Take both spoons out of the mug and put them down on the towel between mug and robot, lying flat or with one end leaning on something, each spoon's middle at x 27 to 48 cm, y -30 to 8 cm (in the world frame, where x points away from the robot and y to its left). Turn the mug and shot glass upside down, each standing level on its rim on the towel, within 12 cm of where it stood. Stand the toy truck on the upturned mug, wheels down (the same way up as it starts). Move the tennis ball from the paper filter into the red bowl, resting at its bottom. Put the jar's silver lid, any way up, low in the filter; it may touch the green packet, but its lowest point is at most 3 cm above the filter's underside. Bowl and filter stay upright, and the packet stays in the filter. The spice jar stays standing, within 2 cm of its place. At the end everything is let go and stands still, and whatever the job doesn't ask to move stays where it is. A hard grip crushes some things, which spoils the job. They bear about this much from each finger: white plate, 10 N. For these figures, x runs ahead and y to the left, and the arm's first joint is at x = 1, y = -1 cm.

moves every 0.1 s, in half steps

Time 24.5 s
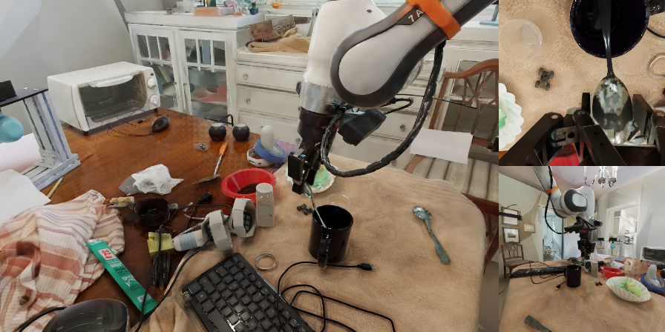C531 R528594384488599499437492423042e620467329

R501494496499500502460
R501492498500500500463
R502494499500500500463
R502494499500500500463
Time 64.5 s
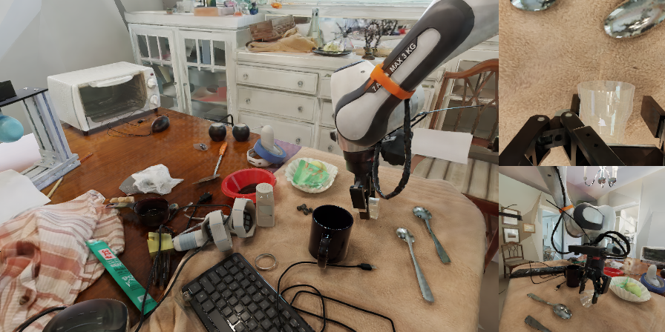C531 R573622397525596485447501415063e605477333

hold
R497494503
R498492501
R498492499
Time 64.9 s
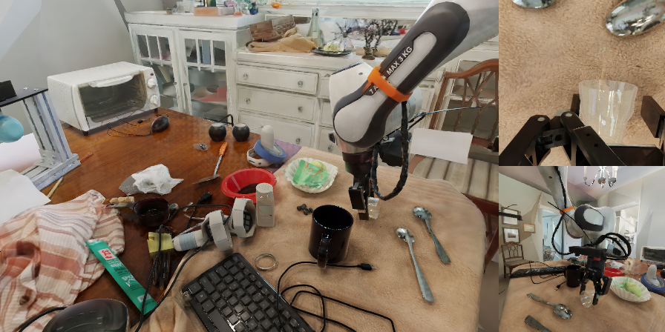C531 R573623397525596485447501415063e604478334

R501492498
R501494496
R501494496
R501494496495500495500
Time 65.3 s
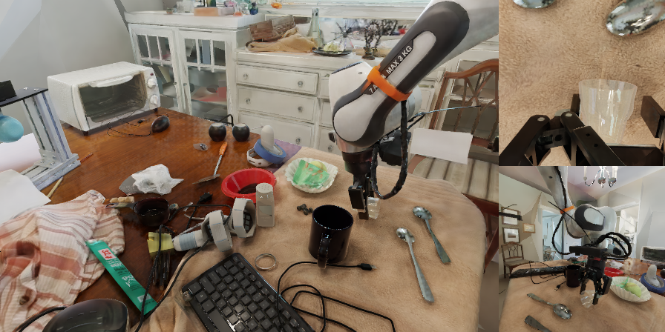C531 R573622397526595485447501415063e604478334

R503494497491498487500
R502494499486498477500
R503500505485496471500
R503508513485494467500
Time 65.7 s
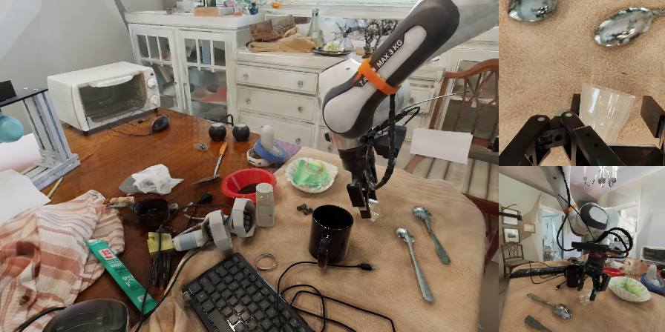C531 R573620395531592477446497416063e603479335

R505514518486492463500
R505518520486492461500
R506518523486492461500
R504518522486492461500
